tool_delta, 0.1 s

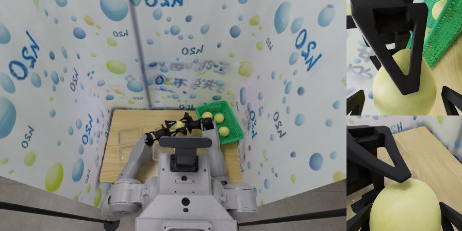R 34 1155 634, -89 43 18, 27 15 95, 77. L 12 1158 623, 88 7 47, 10 94 -33, 89. Camera 1343, 0 85 53, 100 1 0

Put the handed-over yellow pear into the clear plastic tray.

R500500500500500500495 L498502505499499500501
